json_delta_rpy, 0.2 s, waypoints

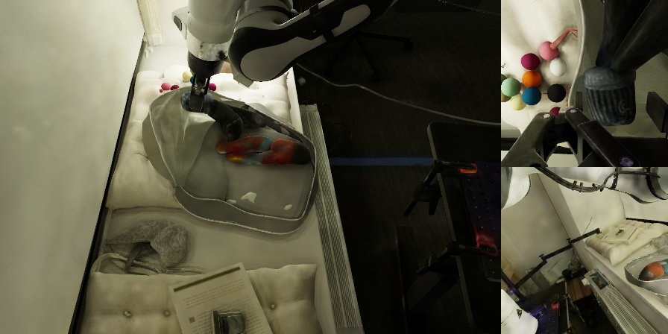R 791 -145 148, 24 -15 -96, 1 99 -16, 65. Camera 582 513 744, 8 -62 -78, -99 -13 0

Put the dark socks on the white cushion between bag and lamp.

{"arm": {"position": {"x": 14.3, "y": -3.8, "z": -15.0}, "rotation": {"roll": -0.2, "pitch": -0.7, "yaw": 0.4}, "grip": 0.69}}
